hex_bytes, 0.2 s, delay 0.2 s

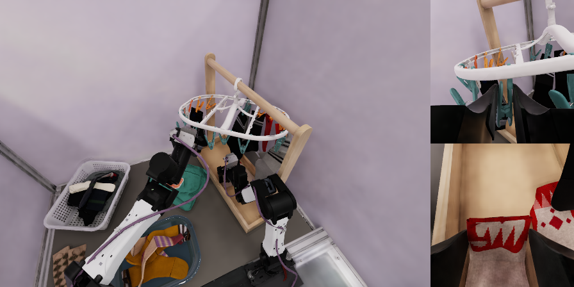R 53 858 595, -39 29 87, 91 -1 41, 71. L -73 448 478, 33 -32 89, 94 20 -27, 17. Camera 916, 0 73 68, 100 0 0

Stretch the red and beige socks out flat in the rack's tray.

8057FD80180D8057F93AF800800800800800800DD3
